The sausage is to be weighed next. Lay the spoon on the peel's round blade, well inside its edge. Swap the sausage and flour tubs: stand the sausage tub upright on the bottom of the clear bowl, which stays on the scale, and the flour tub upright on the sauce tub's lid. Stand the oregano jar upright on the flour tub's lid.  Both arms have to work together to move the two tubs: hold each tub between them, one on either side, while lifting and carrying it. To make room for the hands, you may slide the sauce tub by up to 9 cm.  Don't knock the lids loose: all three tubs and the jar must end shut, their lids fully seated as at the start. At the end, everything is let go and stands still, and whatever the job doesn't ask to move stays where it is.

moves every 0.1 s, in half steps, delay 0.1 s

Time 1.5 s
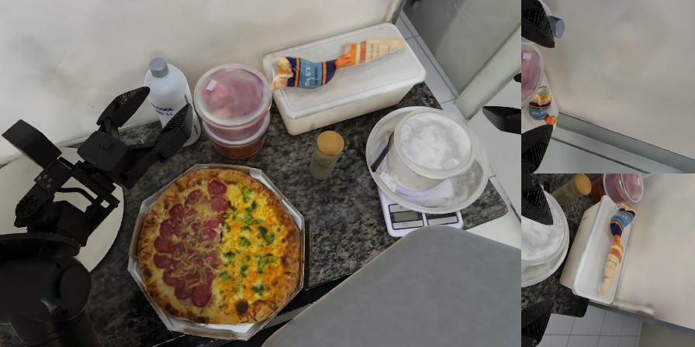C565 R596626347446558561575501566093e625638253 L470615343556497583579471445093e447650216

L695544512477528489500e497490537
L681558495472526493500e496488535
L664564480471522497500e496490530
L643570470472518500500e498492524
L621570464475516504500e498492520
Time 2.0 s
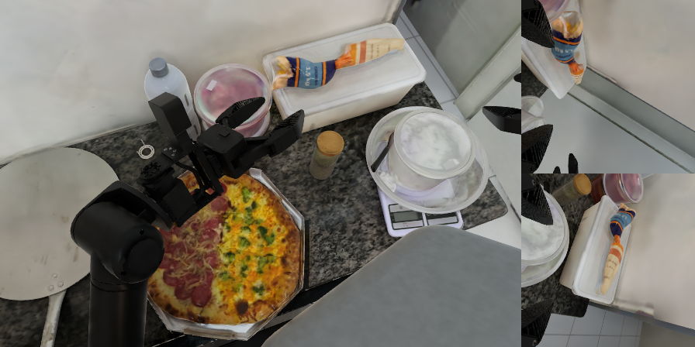C565 R596626347446558561575501566093e625638253 L515627344572508569564451440093e446648225

L598566463476514505500e499492518
L576556466481512505500e498494515
L553544473486508504500e498496511
L528526484492504502500e497496505
L511512493e498498503
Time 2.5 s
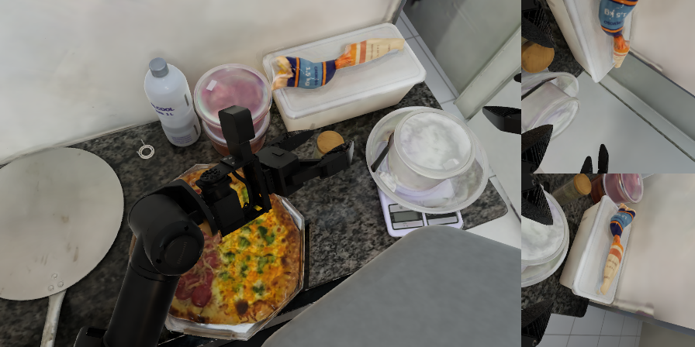C565 R596626347446558561575501566093e625638253 L535641336577521560559443443093e446647228

hold
hold
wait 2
L506496501501500503500e498496508
L526484499502504504500e496488523
L553466492505508507500e494478543
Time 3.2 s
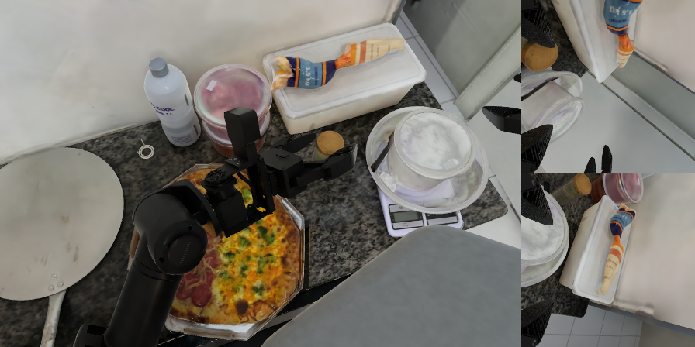C565 R596626347446558561575501566093e625638253 L537641335577523559560443443093e446645230

L574460485506510513500e494466561
L590460474505512519500e493454575
L594470462505514526500e493440584
L585488455507514532500e492428586
L566514451506510538500e490420580
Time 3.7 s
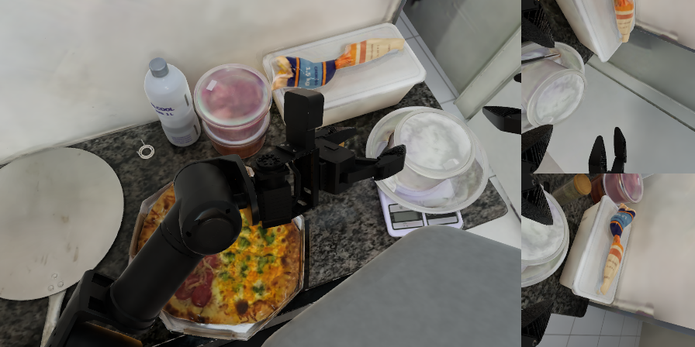C565 R596626347446558561575501566093e625638253 L555634331577534554564455438093e444635246

L542538453502506545500e492414577
L513554459502504548500e495410569
L484562472504500549500e494412557
L460566481504496549500e494418545
L452554491505494542500e499430534
